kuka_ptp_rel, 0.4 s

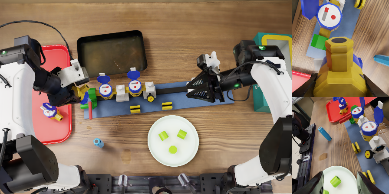R joints -1 99 75 -80 -63 -77, 272 -101 212, -11 89 -43, 90 -10 -43, 38. L joints 14 94 81 -83 23 80, 272 255 180, 2 -41 -91, -89 -43 17, 44. Camera 24 35 906, 31 0 -95, -1 -100 0

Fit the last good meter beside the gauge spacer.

R: PTP_REL {A1 3.30, A2 -3.62, A3 -3.72, A4 8.48, A5 -4.16, A6 14.51}
R: GRIP(38.2)
L: PTP_REL {A1 -7.91, A2 -4.94, A3 -4.83, A4 3.21, A5 4.55, A6 -7.06}
L: GRIP(32.6)
